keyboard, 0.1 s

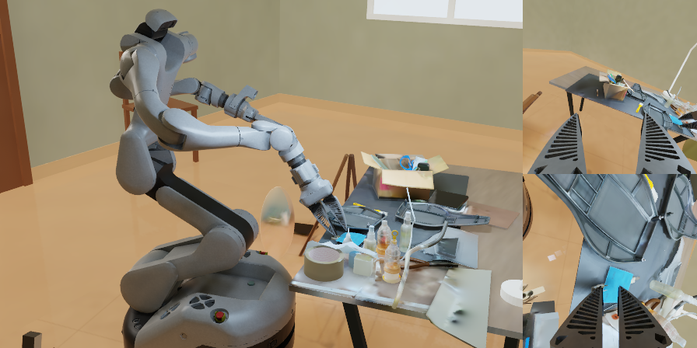R 242 788 1659, 53 83 -19, 83 -55 -9, 28. L 79 615 2213, 89 35 -29, -19 -29 -94, 119. Base. Camera 824, 0 34 94, 100 0 0

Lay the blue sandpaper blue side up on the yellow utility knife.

R> d3 r3 i1 j2
